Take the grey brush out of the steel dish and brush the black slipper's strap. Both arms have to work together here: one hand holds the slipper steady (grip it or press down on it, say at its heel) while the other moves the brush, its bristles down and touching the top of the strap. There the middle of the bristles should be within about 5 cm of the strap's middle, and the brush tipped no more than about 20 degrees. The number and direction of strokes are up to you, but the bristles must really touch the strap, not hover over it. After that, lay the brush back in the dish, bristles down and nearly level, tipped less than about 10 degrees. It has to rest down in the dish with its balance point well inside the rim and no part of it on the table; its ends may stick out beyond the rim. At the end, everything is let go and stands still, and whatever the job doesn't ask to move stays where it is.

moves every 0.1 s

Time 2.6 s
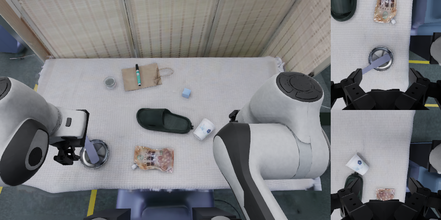C567 R553648283500600495503495400085e556561168 L431649282501600497503497400085e431561166

L497506501500503500487
L495511503500507500487
L489523505500514500488
L484535507500520500500
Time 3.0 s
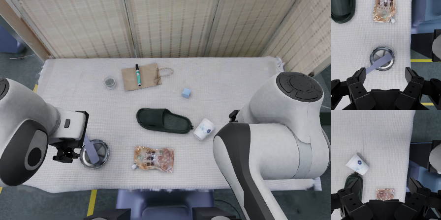C567 R553648283500600495503495400085e556561168 L429650283501600498495498400072e431561167

L481545509500524500500
L481551510499525501500
L482552510499526501500
L483552511499527501500
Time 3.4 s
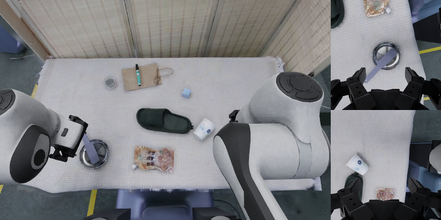C567 R553648283500600495503495400085e556561168 L423662285501600500471500404072e429559172

L482551511499528501500
L482551511498528501500
L482551510498528501500
L483552510498527501500
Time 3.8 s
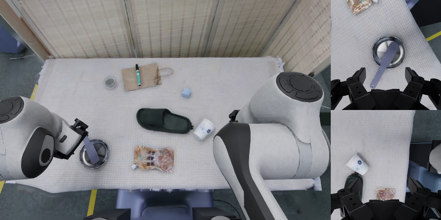C567 R553648283500600495503495400085e556561168 L418674288502600500446501416072e426556183

L485552509499526502500
L488549507499524502500
L492541504499520502500
L494535503498517502500
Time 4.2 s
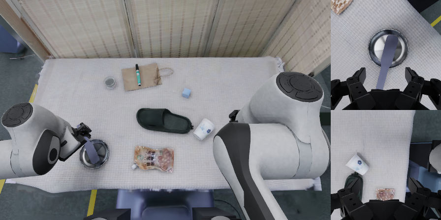C567 R553648283500600495503495400085e556561168 L414686290501600501429501429072e425554195

L495530502499515501500
L496527502499513501500
L496524502499511501500
L497522501499510501500
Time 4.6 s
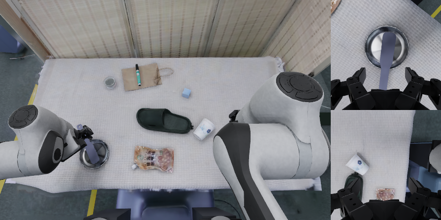C567 R553648283500600495503495400085e556561168 L413691291501600501421501438072e424553202

L499518500499507501500
L499517500499507501500
L499517500499506501500
L499518500499507500500
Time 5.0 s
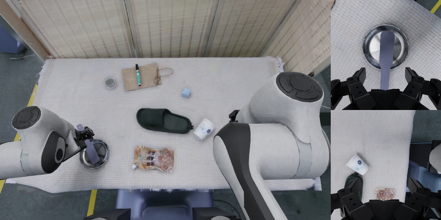C567 R553648283500600495503495400085e556561168 L412694291500600500418501443072e424553205

L499518500499506500500
L500516500499504500500
L501513500
L502511500
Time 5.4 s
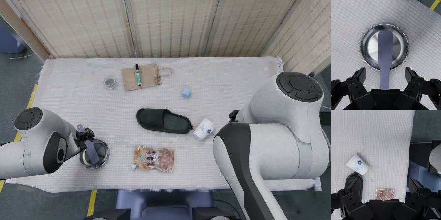C567 R553648283500600495503495400085e556561168 L412696291500600500416500446072e424553207

L502509500
L501509500
L501509500
L501508500
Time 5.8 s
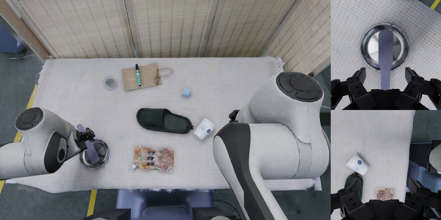C567 R553648283500600495503495400085e556561168 L412697291500600500416500446072e424554208

L501507499
L500504500
hold
hold
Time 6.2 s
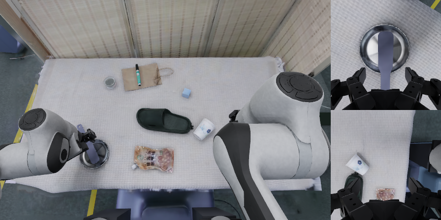C567 R553648283500600495503495400085e556561168 L412699291500600499416500446072e425554211

L500497501
L500497501
L500497501
L500497501
L500497501
L500498500
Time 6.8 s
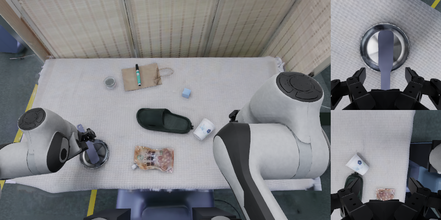C567 R553648283500600495503495400085e556561168 L412698291500600500416500446072e425554211

L501498499
L501499499
L501499498
L501499498
L501499498
L501499498
L501499498
L501499498
L502508497
L503517496
L504527495500501500500
L503534495
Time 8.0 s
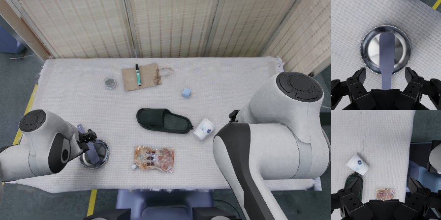C567 R553648283500600495503495400085e556561168 L413700290502600500416501446072e425554212

L501537496
L498536497
L497531500
L496527501
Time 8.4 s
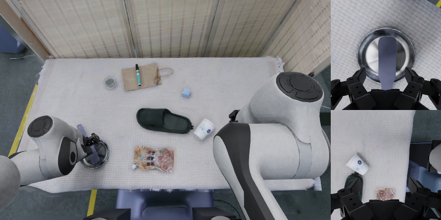C567 R553648283500600495503495400085e556561168 L414708288502600500415502447072e427555220

L496523502
L497520503
L497517504
L497517505
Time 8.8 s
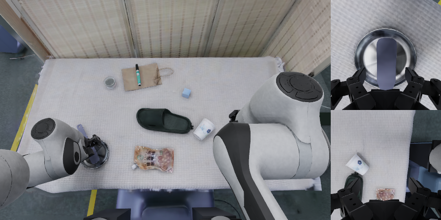C567 R553648283500600495503495400085e556561168 L414711288502600500415502447072e428556224

L497518505
L496517505
L495515505500501503500
L494512505
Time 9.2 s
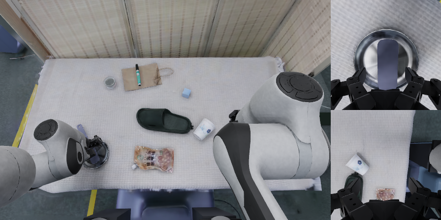C567 R553648283500600495503495400085e556561168 L415713288502600499415502447072e429557227

L494510506
L494509506
L494509506500501502460
L495509504500501502460
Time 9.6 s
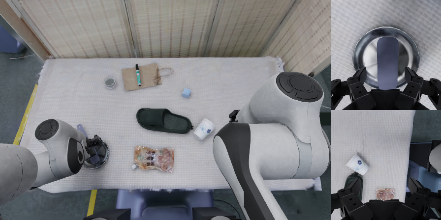C567 R553648283500600495503495400085e556561168 L414714289501600500415501447063e429557228

L496508503500500502460
L496505501500500501460
L498502500500500500460
L499500499500500500464
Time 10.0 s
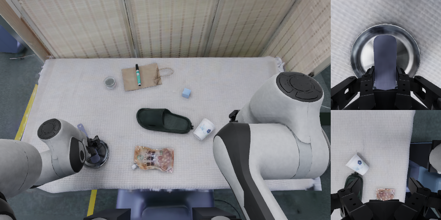C567 R553648283500600495503495400085e556561168 L414715289500600500415500448036e430558231

L499500499500500500464
L499500499500500500464
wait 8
L500490499
L500479499
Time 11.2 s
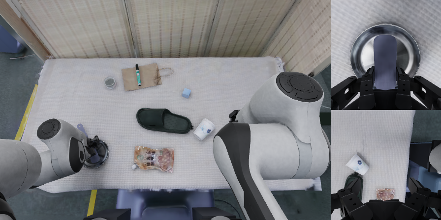C567 R553648283500600495503495400085e556561168 L413715289499600500414500448036e429558230

R497504503500500500460 L504465501
R493508507501501501460 L511451504
R490512510501501501460 L518440507501498497490
R483520514501502502460 L527437510501498495490
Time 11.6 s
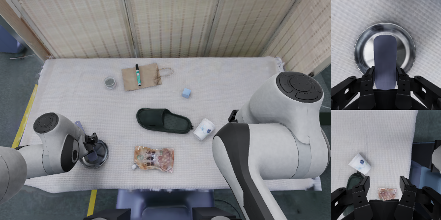C567 R553648285500600497504497400048e556561169 L413707291499600498414498449036e427556223

R478528518500503503472 L532439511501498495490
R474534521500503503484 L536444512501499496490
R479530516499503502500 L531457508501499497490
R478531518499503502500 L534465510
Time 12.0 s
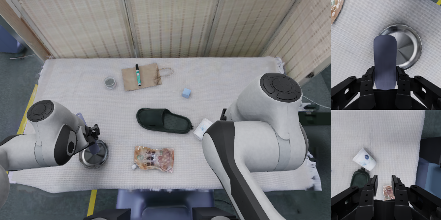C567 R547655290497600500502500400026e557558176 L420695296502600500414502448036e426554211

R476532520499504503500 L538470512500499497490
R473534523500504503500 L543470516499499496490
R478529517499504502500 L537474512499498496490
R478530518499503502500 L538478515499498496490
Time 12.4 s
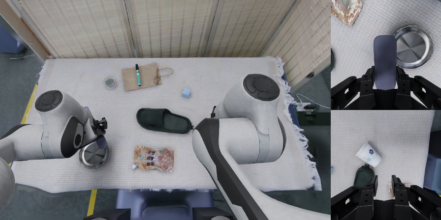C567 R541662296495600501500501400026e556555184 L429690302504600500414504449036e427554211

R476530520500504503500 L540483516499498496490
R473532524501504503500 L545487519498498496490
R477527520500503503500 L537491515498498498490
R476529521499503503500 L538494518497498498490
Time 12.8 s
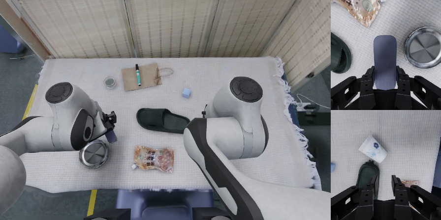C567 R536669301493600504498504400026e555554193 L439688307507600501414507449036e429554213

R475530523499504503500 L540496520497498498490
R472532527500504503500 L544495523497498497490
R476527522499504503500 L536494519497498498490
R476530522499504503500 L538494520497498498490
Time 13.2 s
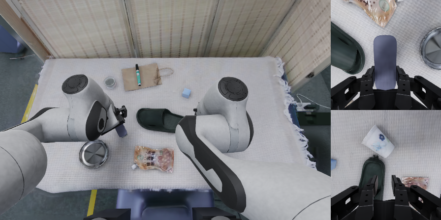C567 R530676307491599506496505400026e554553204 L449688313509600501414508449036e433555220

R476532523500504503500 L539493521497498497490
R474535525501504503500 L544492523497498497490
R477530520500503503500 L536491518498498498490
R477534519499503503500 L538491520498498498490
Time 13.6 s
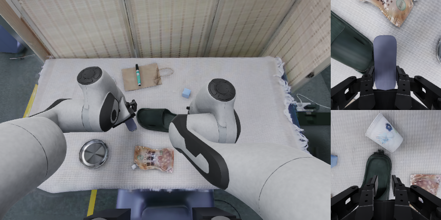C567 R524683312489599508494507400026e552554214 L459689320511599500414510449036e437557226

R477536520500504504500 L540491521498498497490
R476539522500504504500 L544490523498498496490
R480534518500504503500 L537490519498498497490
R482534516500503503500 L535492518497498498490
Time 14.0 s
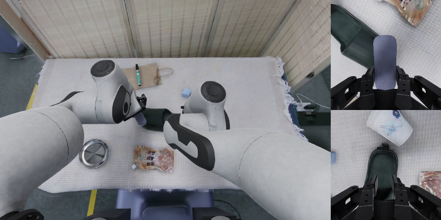C567 R520691317487599510492509401026e550556225 L469689326514599500415512449036e441559232

R483531515500503503500 L532494516497498498490
R484529513500503503500 L531494515498498498490
R486527512500503503500 L529494514498498498490
R487524510500502502500 L526492512498498498490
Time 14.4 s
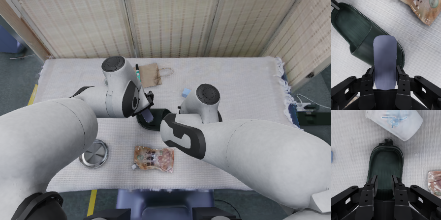C567 R517698320485598511489510401026e548559232 L476692330515599499415513449036e444562237

R489520508 L521490509498498498490
R490517507 L518489507
R491515506 L516488505
R492514506500502502500 L516488504
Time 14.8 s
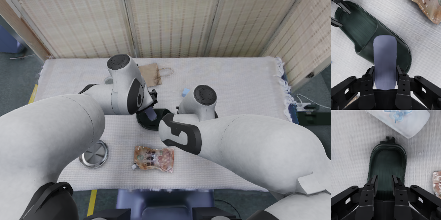C567 R515701321485598512489510401026e547560236 L479693333516599498415513449036e446564240

R492515506500502502500 L516488504
R492515505 L516488504
R492515505 L516488504
R493513505 L513487502
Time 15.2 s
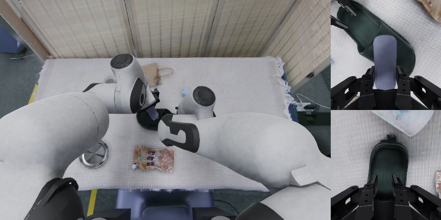C567 R515703322484598512488510401026e547561238 L481694334516599498415513449036e447565241

R494511504 L511486501
R494509503 L509485500
R494508503 L509484500
R495508503 L509483500
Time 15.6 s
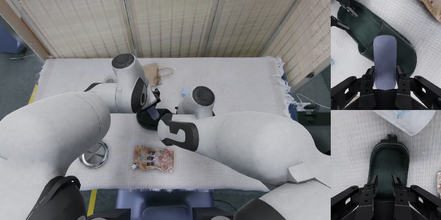C567 R514703322484598512488510401026e547562239 L482695334516599498415513449036e447565242

R495508502 L509483499
R496507502 L507485499
R497506502 L504488498
R499503502 L499491497
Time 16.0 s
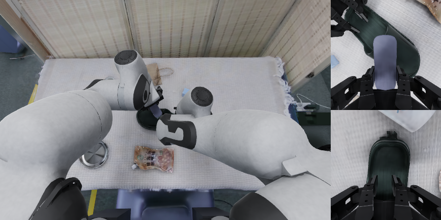C567 R513705322484598512487510401026e546563241 L485692335517599497416513448036e448565242

L497493496
L496495496
R502498500 L497498496
R502498499 L498500496
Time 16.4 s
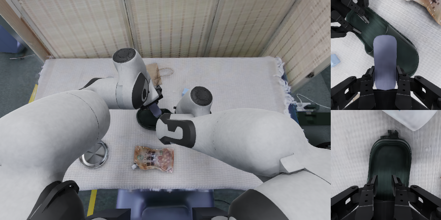C567 R513706323483598512487510401026e546563242 L484690335517599497416513447036e447565241

R502498499 L499502496
R502498499 L499502497
R501498498
R501498498
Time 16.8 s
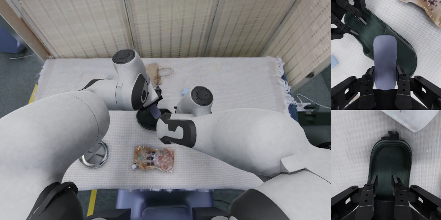C567 R513706323483598512487510401026e546563242 L484691334517599497416512447036e447564240

R500498498
R500498498
R500498498
R501498498
R501498498
R501498498
R501499498
R501500498
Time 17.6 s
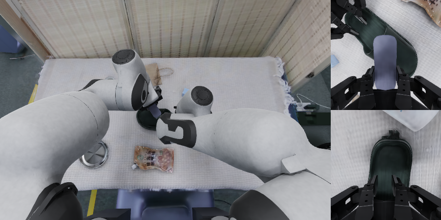C567 R513705323483598512487510401026e546563241 L484690334517599497416513447036e447564240

R501500497
R501500497
R501500497
hold
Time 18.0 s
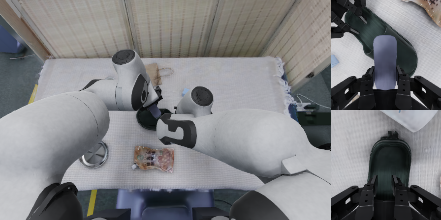C567 R513705323483598512487510401026e546563241 L484690334517599498416513447036e447564240

hold
hold
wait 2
R503508499
R505516498
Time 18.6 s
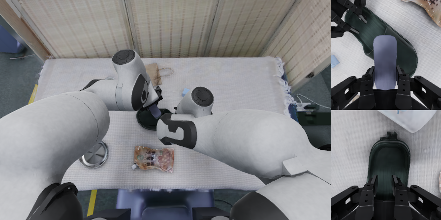C567 R514706322483598512487510401026e547563241 L484690334517599498416513448036e447564240

R506523498
R506529500
R503532502 L503508499
R501534503500501500500 L506516498
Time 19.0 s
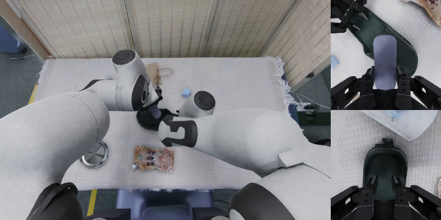C567 R516711320484598511487509401026e547564244 L484691334517599498416513448036e447564240

R500532502 L506523498
R499529501499500500500 L505527499
R498522503 L503529502
R498519503 L502528504
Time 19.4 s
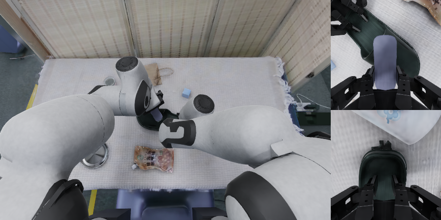C567 R516714319484598511486508401026e547566247 L485696332517599498416513448036e448565242

R498518503 L493523506
R498518503 L485518507
R498518503 L473516508
R498518503 L462518509
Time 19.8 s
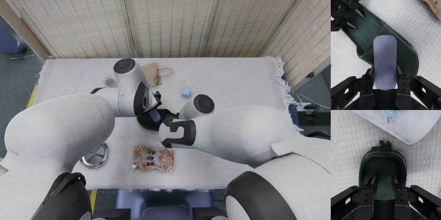C567 R516714319484598511486508401026e547566247 L482699333517598498416514448036e448566244

R498518503 L459519508
R498518503 L462518508
R498518503 L484514505
R498518503 L504509502
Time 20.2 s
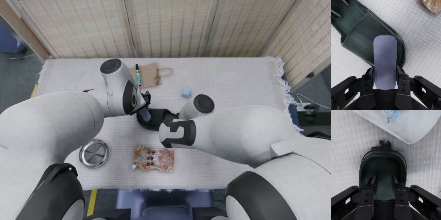C567 R516714319484598511486509401026e547566247 L472701334517598498416514448036e445567245

R498518503 L525505500
R498518503 L538502498
R498518503 L543501497
R498518503 L543501496
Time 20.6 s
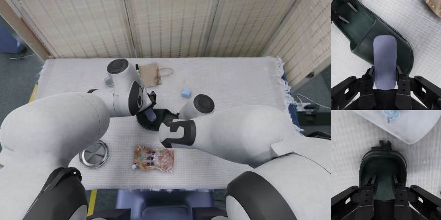C567 R516714319484598511486509401026e547566247 L480700334518598499415515449036e447567244

R498518503 L522505499
R498518503 L501509501
R498518503 L479513504
R498518503 L466516506
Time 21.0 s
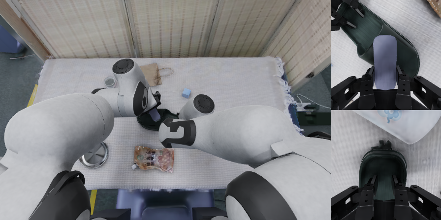C567 R516714319484598511486509401026e547566247 L482699334518598499416515449036e447567244

R498518503 L460517506
R498519503 L460517506
R498519503 L481513504
R498519503 L502509502
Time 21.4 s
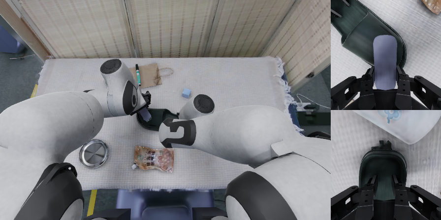C567 R516714320484598511486509401026e547566247 L472701334518598498416514448036e445567245

R498519503 L519505500
R498519503 L526504499
R498519503 L528503499
R498519503 L527503499
